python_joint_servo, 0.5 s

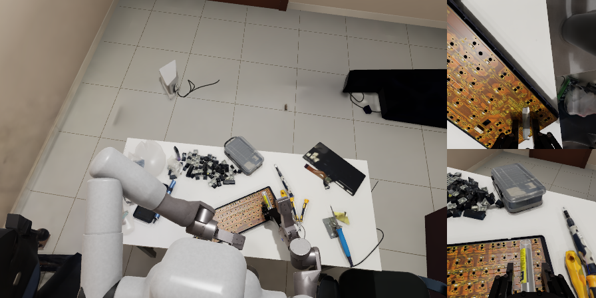R joints -31 20 4 -121 7 27 19, 388 -201 41, 78 35 -52, 40 -92 -2, 40. L joints -106 8 129 -120 -96 53 10, 236 43 31, 5 4 -100, -98 19 -4, 17. Camera 1 -36 1215, 46 3 -89, 10 -100 2
right.servo_j([-0.545, 0.345, 0.068, -2.109, 0.121, 0.475, 0.332])
right.gripper.move(0.040)
left.servo_j([-1.846, 0.136, 2.255, -2.097, -1.676, 0.925, 0.183])
left.gripper.move(0.017)

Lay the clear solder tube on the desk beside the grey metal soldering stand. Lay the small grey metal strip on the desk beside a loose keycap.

right.servo_j([-0.521, 0.334, 0.046, -2.074, 0.110, 0.460, 0.318])
right.gripper.move(0.006)
left.servo_j([-1.851, 0.118, 2.275, -2.092, -1.684, 0.900, 0.186])
left.gripper.move(0.011)
